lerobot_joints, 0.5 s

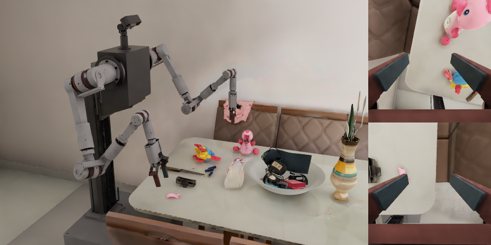R joints 113 -70 -82 -117 22 127 1, 384 -412 141, 24 -1 -97, 0 -100 1, 78. L joints -119 -89 105 -105 -11 131 -38, 516 376 169, 2 -1 -100, 32 -95 1, 78. Camera 944 -1678 926, -32 88 -34, 94 34 0
{"right_j1.pos": 112.7, "right_j2.pos": -70.5, "right_j3.pos": -81.7, "right_j4.pos": -117.2, "right_j5.pos": 21.6, "right_j6.pos": 126.9, "right_j7.pos": 1.4, "right_grip.pos": 100, "left_j1.pos": -118.5, "left_j2.pos": -88.6, "left_j3.pos": 104.6, "left_j4.pos": -104.9, "left_j5.pos": -11.0, "left_j6.pos": 130.7, "left_j7.pos": -38.4, "left_grip.pos": 100}

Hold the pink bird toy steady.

{"right_j1.pos": 112.7, "right_j2.pos": -70.5, "right_j3.pos": -81.7, "right_j4.pos": -117.2, "right_j5.pos": 21.6, "right_j6.pos": 126.9, "right_j7.pos": 1.4, "right_grip.pos": 100, "left_j1.pos": -124.6, "left_j2.pos": -91.4, "left_j3.pos": 106.5, "left_j4.pos": -92.7, "left_j5.pos": -9.9, "left_j6.pos": 126.5, "left_j7.pos": -65.2, "left_grip.pos": 100}
